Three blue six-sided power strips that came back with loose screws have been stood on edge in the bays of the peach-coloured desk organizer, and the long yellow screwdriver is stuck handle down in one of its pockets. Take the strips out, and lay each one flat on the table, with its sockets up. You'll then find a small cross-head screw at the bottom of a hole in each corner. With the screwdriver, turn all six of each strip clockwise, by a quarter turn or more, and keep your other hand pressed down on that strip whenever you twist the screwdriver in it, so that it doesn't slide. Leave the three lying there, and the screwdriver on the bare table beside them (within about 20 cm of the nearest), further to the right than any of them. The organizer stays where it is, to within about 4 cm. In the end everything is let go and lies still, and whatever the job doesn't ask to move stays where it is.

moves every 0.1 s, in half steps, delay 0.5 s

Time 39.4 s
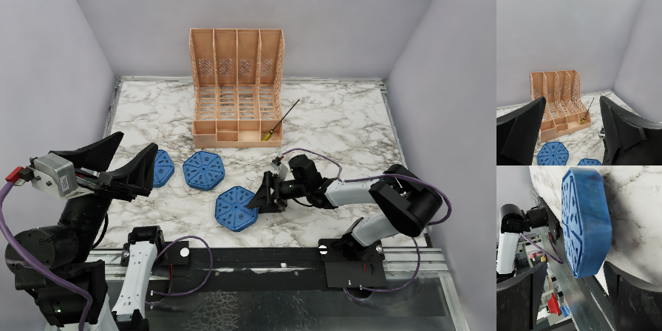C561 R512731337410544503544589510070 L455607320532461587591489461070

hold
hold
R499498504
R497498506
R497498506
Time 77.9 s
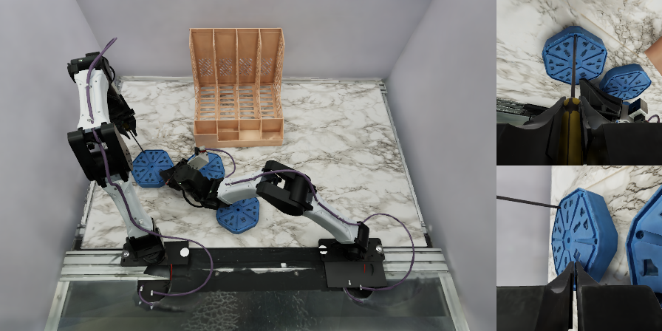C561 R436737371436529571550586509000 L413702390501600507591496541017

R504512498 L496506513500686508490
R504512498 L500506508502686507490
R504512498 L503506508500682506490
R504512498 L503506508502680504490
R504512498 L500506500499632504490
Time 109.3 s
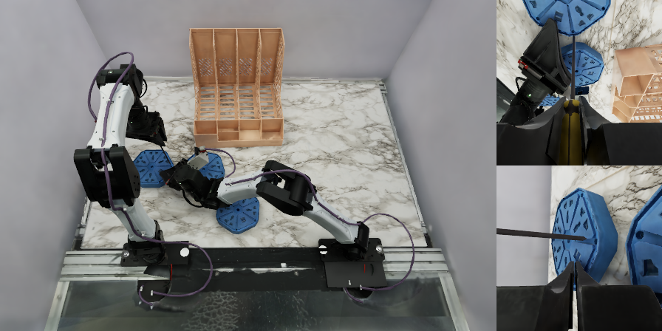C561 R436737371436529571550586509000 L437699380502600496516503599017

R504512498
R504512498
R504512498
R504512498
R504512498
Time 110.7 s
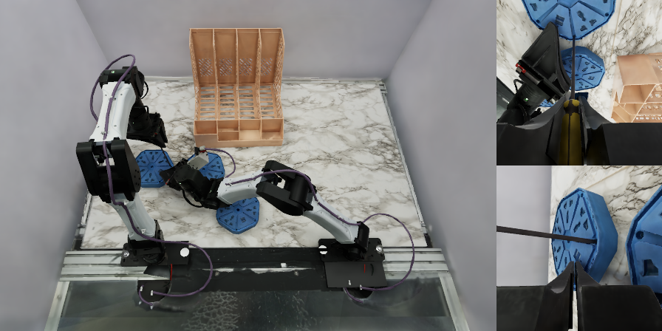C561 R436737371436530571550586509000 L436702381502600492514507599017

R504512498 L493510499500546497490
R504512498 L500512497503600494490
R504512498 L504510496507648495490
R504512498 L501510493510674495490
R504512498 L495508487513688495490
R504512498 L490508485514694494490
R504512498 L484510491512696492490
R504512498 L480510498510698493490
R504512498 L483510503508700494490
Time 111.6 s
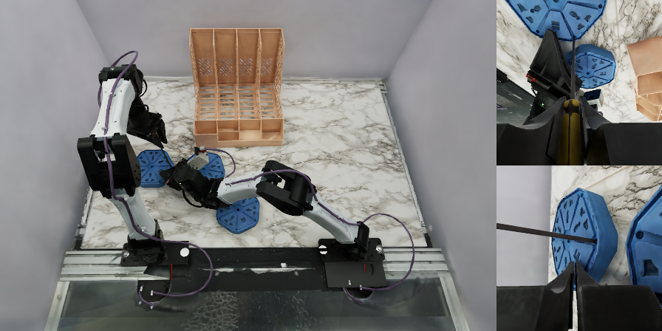C561 R436737371436530571550586509000 L436702381504600493549504587017

R504512498 L486506509510702495490
R504512498 L493506507510704495490
R504512498 L500504506508704494490
R504512498 L501504501508706494490
R504512498 L501504499507706493490
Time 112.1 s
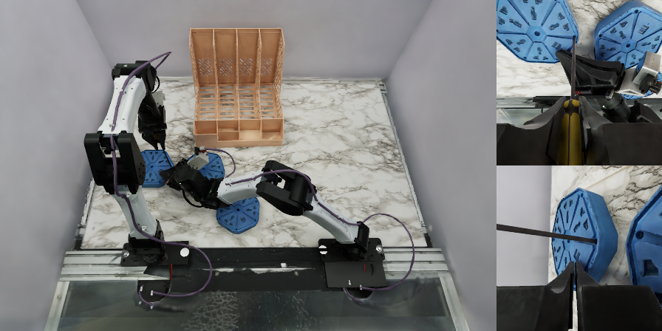C561 R436737371436530571550586509000 L438703379505600498599494489017

R504512498 L497504494507668493490
R504512498 L494504489503632494490
R504512498 L494482480510588498490
R504512498 L495458473516552501490
R504512498 L496450475518530501490
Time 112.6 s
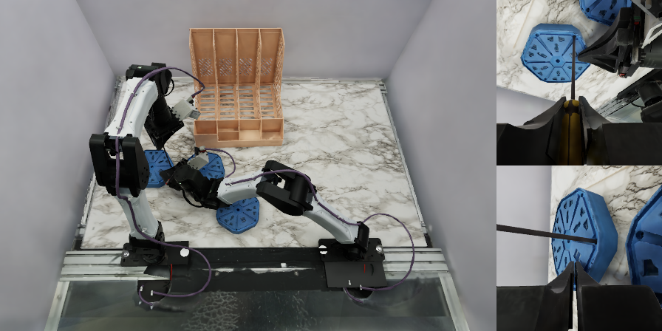C561 R436737371436530571550586509000 L438703378507600497546494411017

R504512498 L496446478517518502490
R504512498 L498466485508462500490
R504512498 L498484490499410499490
R504512498 L495492509496362496490
R504512498 L492496523495336493490
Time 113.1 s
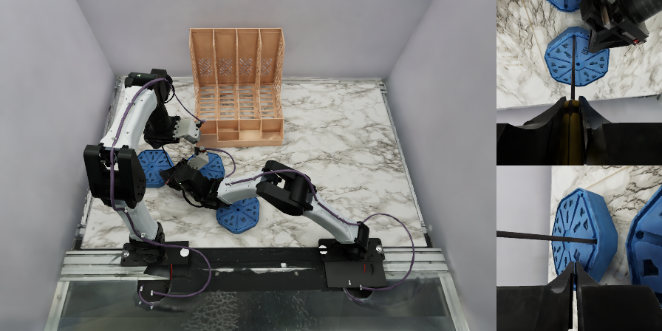C561 R436737371436530571550586509000 L436700376509600501485502401017

R504512498 L483500536494322492490
R504512498 L480500542495316490490
R504512498 L483498545497314489490
R504512498 L489500541497314489490
R504512498 L498498531495314487490
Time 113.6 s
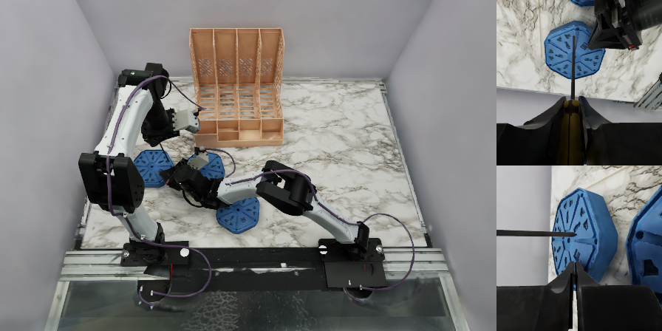C561 R436737371436530571550586509000 L436696376508599507521505402017

R504512498 L505498527494314489490
R504512498 L511496521492314488490
R504512498 L512496519491314489490
R504512498 L509496519491314489490
R504512498 L505498518488314489490
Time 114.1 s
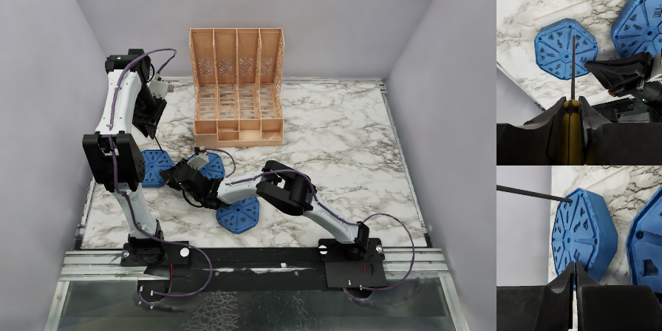C561 R436737371436530571550586509000 L431698387503599510597500475017

R504512498 L505498510490354490490
R504512498 L505492507494392495490
R504512498 L506484503500438497490
R504512498 L504482498503466500490
R504512498 L504480496506484500490
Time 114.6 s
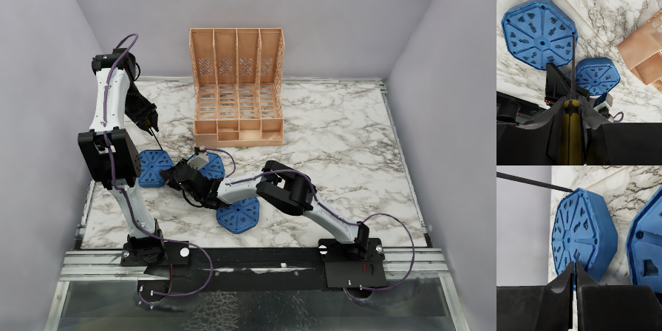C561 R436737371436530571550586509000 L430699391500600506566496575017

R504512498 L503482494506492500490
R504512498 L504482493506496500490
R504512498 L504482493507498501490
R504512498 L503482494507500501490
R504512498 L503488497
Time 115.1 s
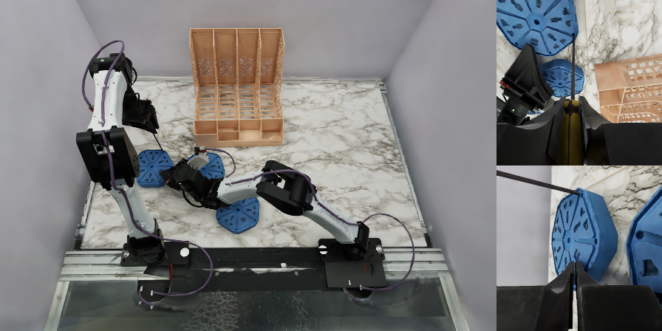C561 R436737371436530571550586509000 L429700393501600499516500599017

R504512498
R504512498 L501506501
R504512498 L501508501
R504512498 L500506503
R504512498 L500506503
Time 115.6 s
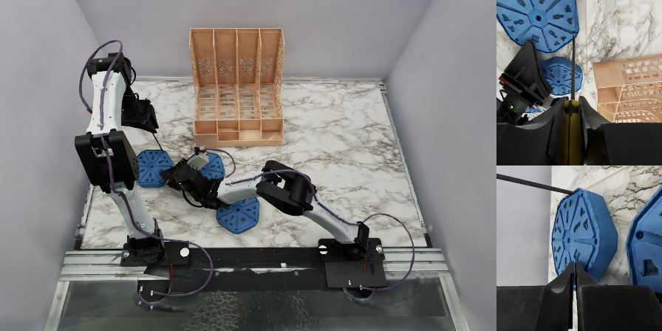C561 R436737371436530571550586509000 L429698392501600502514498599017

R504512498 L500504503
R504512498 L500504503
R504512498 L501504501
R504512498 L501504501
R504512498 L500504503
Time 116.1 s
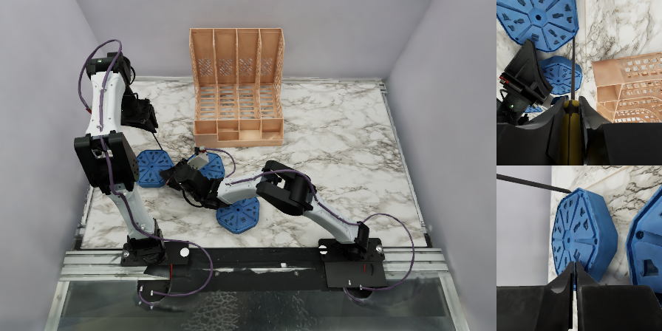C561 R436737371436530571550586509000 L429697392501600503514497599017

R504512498 L497504506497486500490
R504512498 L496504510496472499490
R504512498 L496500507499478499490
R504512498 L497498503500488500490
R504512498 L497508503496496499490
R504512498 L496522504491496498490
R504512498 L497528506490496499490
R504512498 L496526504490496499490
R504512498 L497510503
R504512498 L499506501
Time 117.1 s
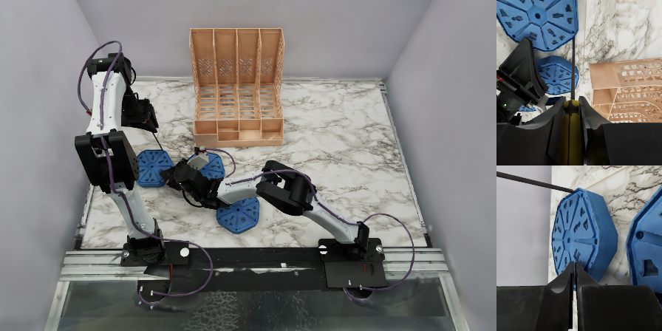C561 R436737371436530571550586509000 L429699392501600501508499600017

R504512498 L499506501
R504512498 L499506501
R504512498 L499506501
R504512498 L499504501
R504512498 L499504501
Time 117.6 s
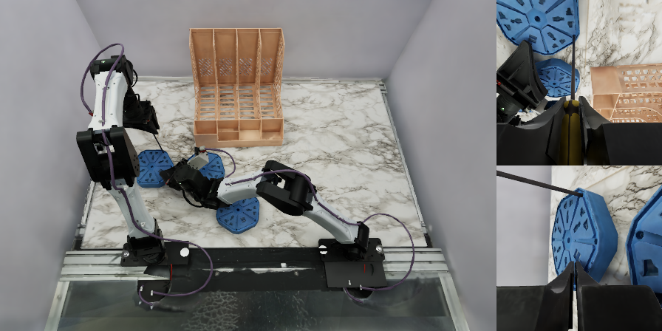C561 R436737371436530571550586509000 L428702393502600498507502600017

R504512498 L499504501
R504512498 L499504501
R504512498 L499504499
R504512498 L499504499
R504512498 L499504499
R504512498 L499504499
R504512498 L503508497499502499490
R504512498 L508510494496504499490
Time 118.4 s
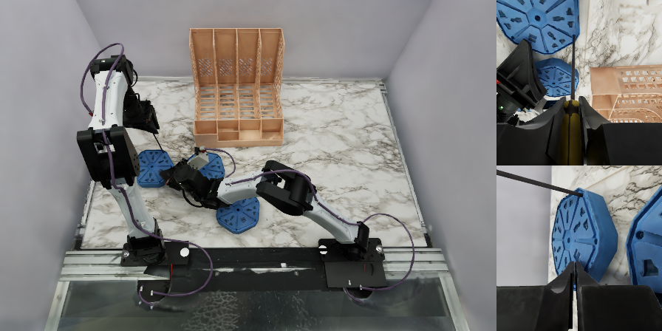C561 R436737371436530571550586509000 L428702393502600497506503600017

R504512498 L498512496496500499490
R504512498 L487512496496498499490
R504512498 L490512493500548500490
R504512498 L498514493503600500490
R504512498 L504514490509648502490
R504512498 L501512487512672505490
R504512498 L497514486513686507490
R504512498 L490514485513694507490
R504512498 L484514491510698507490
R504512498 L480514495509700505490
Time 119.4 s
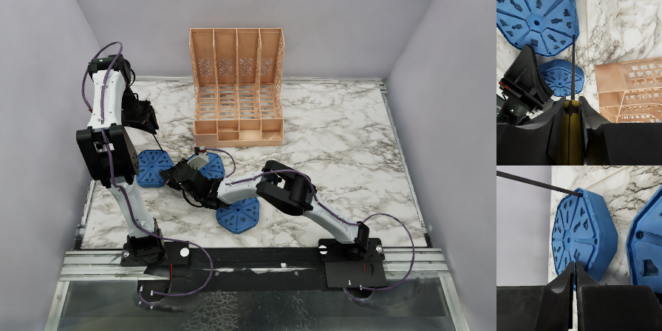C561 R436737371436530571550586509000 L428702393504600498525501597017

R504512498 L482514502507702507490
R504512498 L483514509507704507490
R504512498 L492514509506708505490
R504512498 L498512509506710505490
R504512498 L500512508504712504490
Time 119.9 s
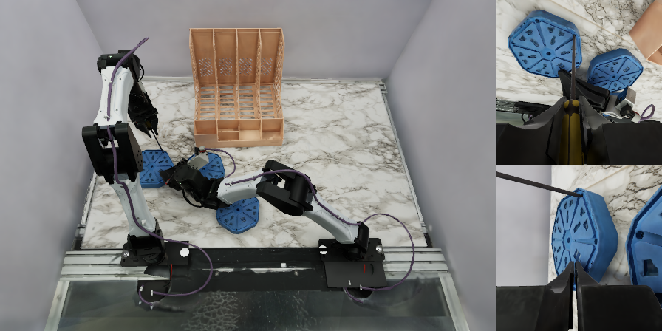C561 R436737371436530571550586509000 L430702391503600504595496530017

R504512498 L502514507504714501490
R504512498 L497512500501672501490
R504512498 L497512492497632500490
R504512498 L499490486504588501490
R504512498 L499466483511550502490
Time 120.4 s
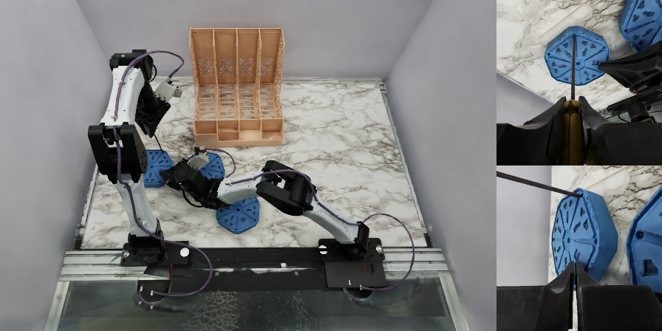C561 R436737371436530571550586509000 L429702390507600504564499424017

R504512498 L499458483513528504490
R504512498 L499450483514518502490
R504512498 L495452482513472501490
R504512498 L494456480510428498490
R504512498 L481462480508386497490
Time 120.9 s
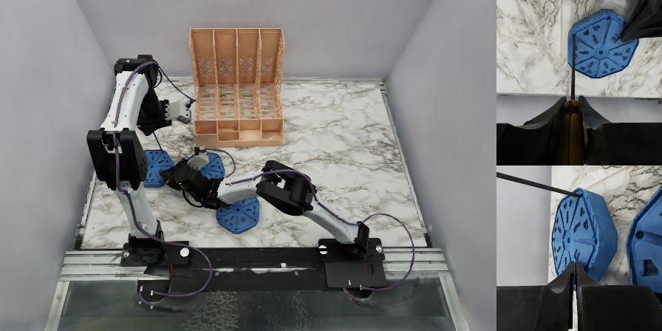C561 R436737371436530571550586509000 L428702389508600502501502400017

R504512498 L471464481505360494490
R504512498 L453470483504342493490
R504512498 L444478487501332493490
R504512498 L450484489500328492490
R504512498 L459484492500328492490
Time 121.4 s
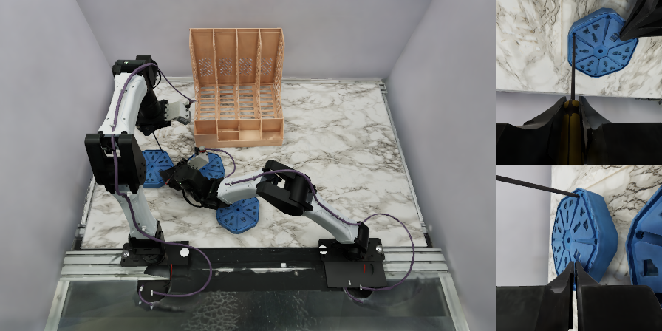C561 R436737371436530571550586509000 L428700388508600505511504401017

R504512498 L476482497501334490490
R504512498 L489482500501336490490
R504512498 L500484506498340490490
R504512498 L505486510497342489490
R504512498 L506486511495352490490
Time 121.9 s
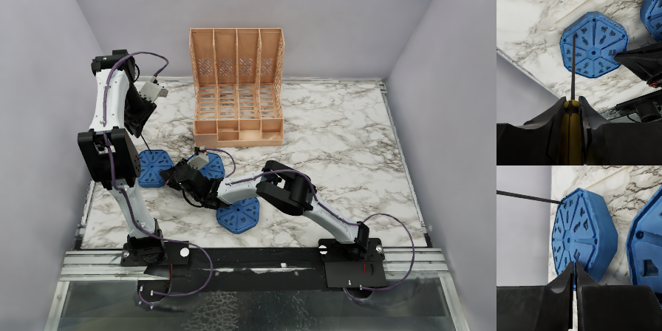C561 R436737371436530571550586509000 L419700388503599510587502450017

R504512498 L505488510495360490490
R504512498 L506488508497402494490
R504512498 L506488505500440497490
R504512498 L506486500501470499490
R504512498 L506486497503486500490
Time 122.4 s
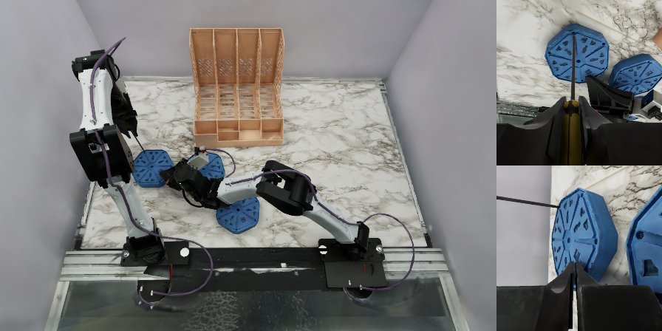C561 R436737371436530571550586509000 L414700390500600508590497543017

R504512498 L506486497503492500490
R504512498 L506486497
R504512498 L504486496
R504512498 L504486496
R504512498 L504486496
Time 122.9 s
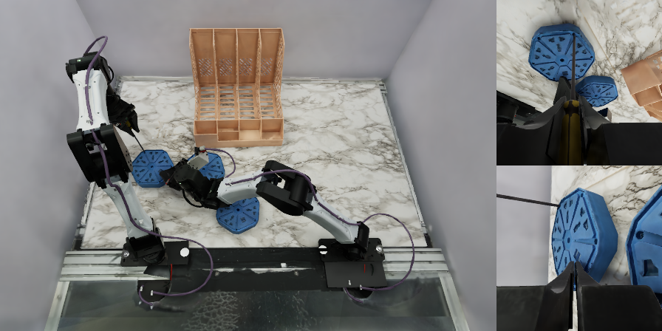C561 R436737371436530571550586509000 L413701391499600504559497581017

R504512498 L504486496
R504512498 L503486497
R504512498 L503488500
R504512498 L501492499
R504512498
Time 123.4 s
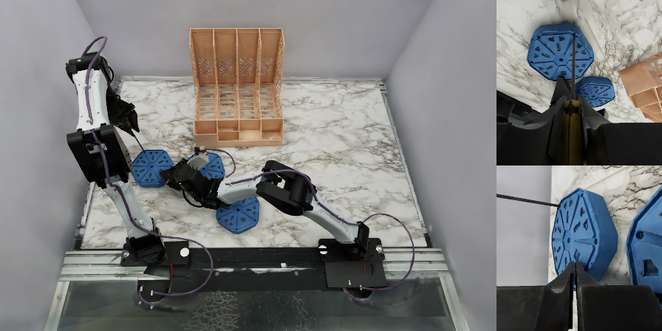C561 R436737371436530571550586509000 L413701391499600504556498583017

R504512498
R504512498
R504512498
R504512498 L494502500500504500490
R504512498 L491502498501506501490
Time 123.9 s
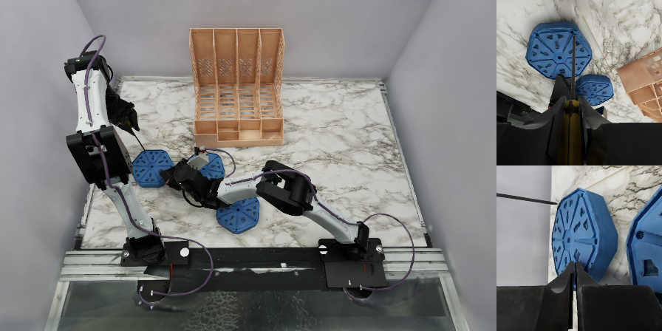C561 R436737371436530571550586509000 L414699391499600506556496583017

R504512498 L493502499
R504512498 L493502499500502500490
R504512498 L493510499497500500490
R504512498 L493518502493500499490
R504512498 L493524502491500498490
R504512498 L493528502491500498490
R504512498 L492528503491500498490
R504512498 L492528503491500498490
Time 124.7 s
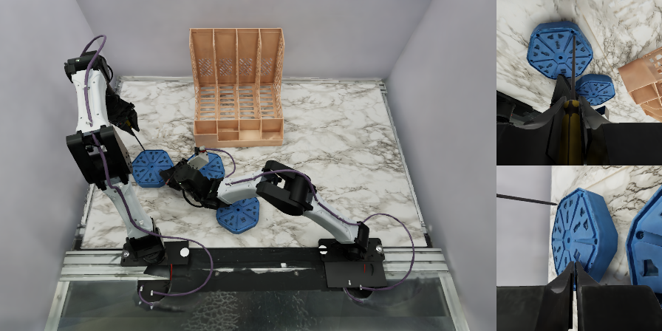C561 R436737371436530571550586509000 L414699391499600506558496582017

R504512498 L493526502491500498490
R504512498 L493526502491500498490
R504512498 L493524502493500499490
R504512498 L494522503493500499490
R504512498 L496516502
R504512498 L497516500
R504512498 L499514501
R504512498 L500514500
R504512498 L499514501
R504512498 L500514500
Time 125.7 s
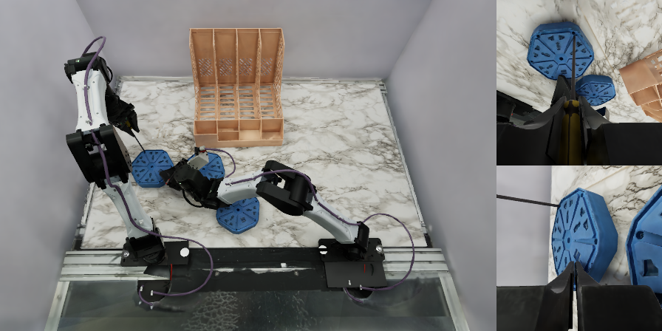C561 R436737371436530571550586509000 L414700391500600504557496582017

R504512498 L500514500
R504512498 L500514500
R504512498 L500514500
R504512498 L500514500
R504512498 L500514500
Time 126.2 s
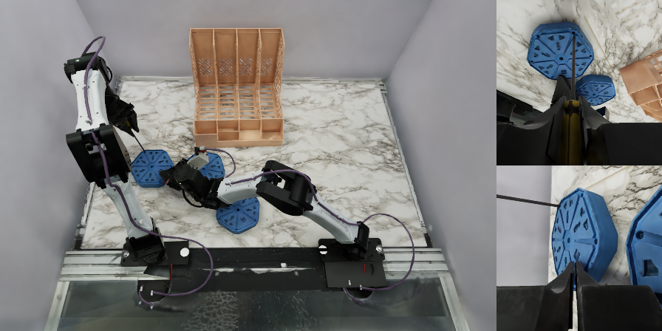C561 R436737371436530571550586509000 L413700391500600504557496582017

R504512498 L501496496501500501490
R504512498 L504480493506502503490
R504512498 L505478494507500504490
R504512498 L510478495507498504490
R504512498 L508482497506498503490
R504512498 L507488498
R504512498 L504488498
R504512498 L504488498
R504512498 L504488498
R504512498 L504488498
R504512498 L506488500
R504512498 L506488500
R504512498 L504488498
R504512498 L503488500
R504512498 L503488500
R504512498 L501488501
R504512498 L503488500
R504512498 L501490501
R504512498 L500492500
R504512498 L500496500
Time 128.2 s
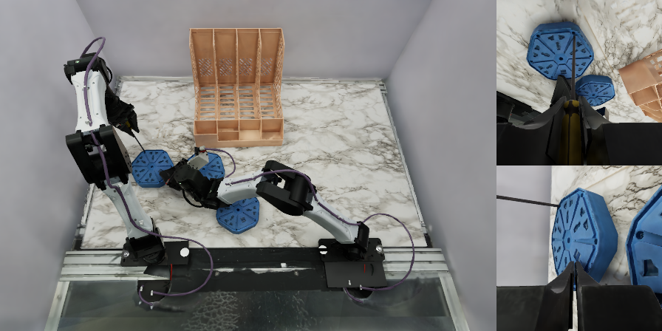C561 R436737371436530571550586509000 L414700391500600505556496583017

R504512498
R504512498
R504512498
R504512498 L496498502499494499490
R504512498 L492498500499488499490
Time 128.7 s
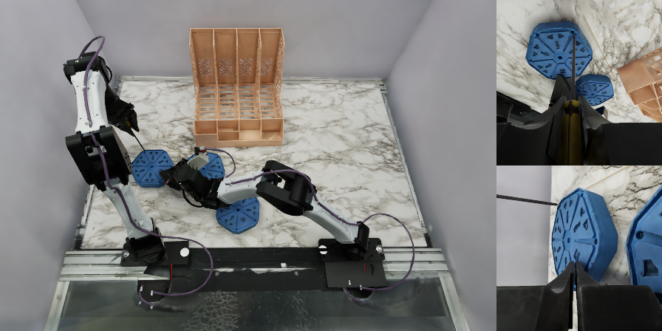C561 R436737371436530571550586509000 L414699391499600506556495583017

R504512498 L492498500499488499490
R504512498 L492500503499490499490
R504512498 L494500503500494500490
R504512498 L494500503
R504512498 L493500502
R504512498 L493500502
R504512498 L494500500
R504512498 L496500502
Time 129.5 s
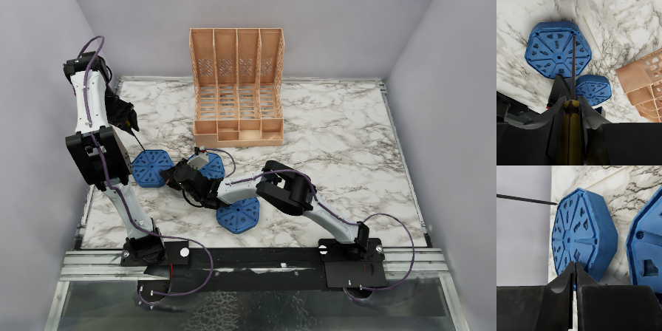C561 R436737371436530571550586509000 L414699391499600506553495584017

R504512498 L494500500
R504512498 L494502500
R504512498 L497502500
R504512498 L499504499
R504512498 L500504500
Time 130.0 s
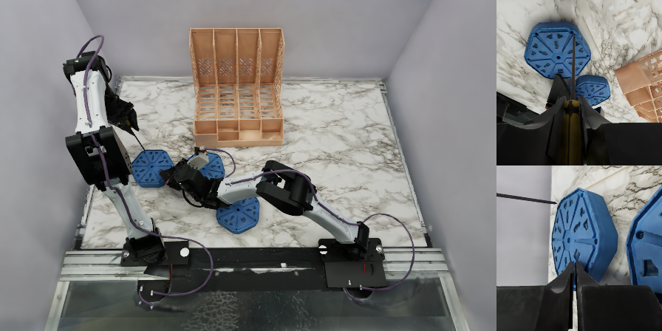C561 R436737371436530571550586509000 L414699391499600507553495585017

R504512498 L500504500
R504512498 L500504500
R504512498 L501504501
R504512498 L503506497499520501490
R504512498 L503506494499540501490
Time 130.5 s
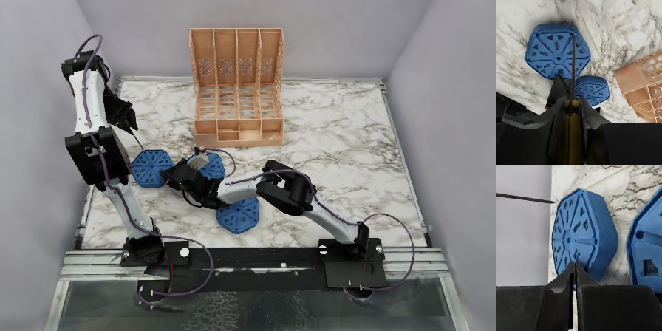C561 R436737371436530571550586509000 L413698391499600507552495585017

R504512498 L504504496499532501490
R504512498 L506502500500516500490
R504512498 L506502500
R504512498 L506500500
R504512498 L504512501496504499490
R504512498 L504522504491504498490
R504512498 L504528504491504498490
R504512498 L504528504491504498490
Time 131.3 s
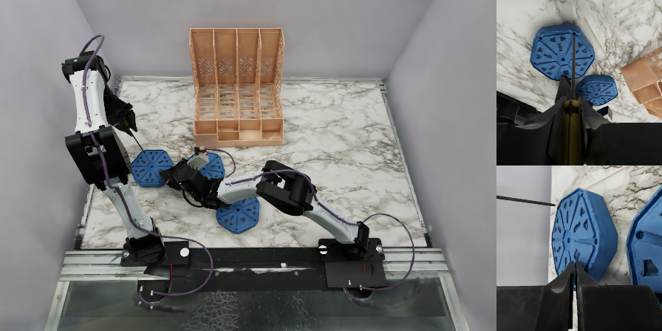C561 R436737371436530571550586509000 L413699390499600507560495580017

R504512498 L504516501
R504512498 L506508500
R504512498 L506508500
R504512498 L506508500
R504512498 L506508500
R504512498 L506508500
